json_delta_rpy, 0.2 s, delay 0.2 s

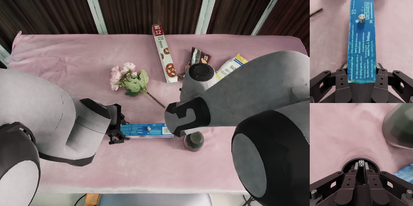R 449 -158 28, 0 0 -100, -81 59 0, 10. L 386 89 25, 0 -50 -86, -100 -1 0, 43. Camera 128 -33 872, 41 1 -91, -3 -100 -2

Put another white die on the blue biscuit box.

{"right": {"position": {"x": -2.6, "y": 4.6, "z": 24.7}, "rotation": {"roll": 0.0, "pitch": -0.1, "yaw": 3.2}, "grip": 0.00}, "left": {"grip": 0.51}}
